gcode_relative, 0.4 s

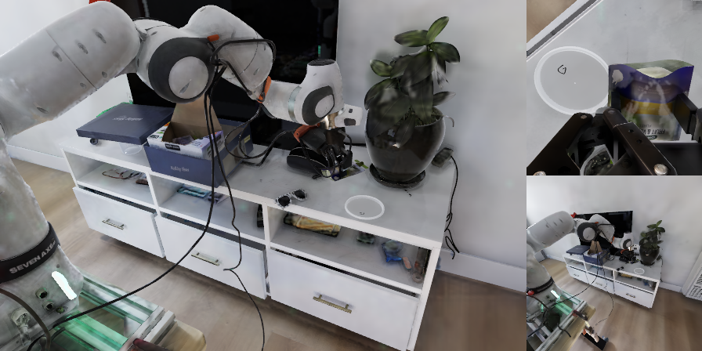R 726 -333 109, 14 -10 -98, 57 82 0, 52. Camera -187 -624 700, 72 44 -54, 48 -87 -7

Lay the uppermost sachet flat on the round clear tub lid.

G91 G1 X1.1 Y-12.1 Z-4.5 A-0.3 B-0.3 C1.5 S12.4
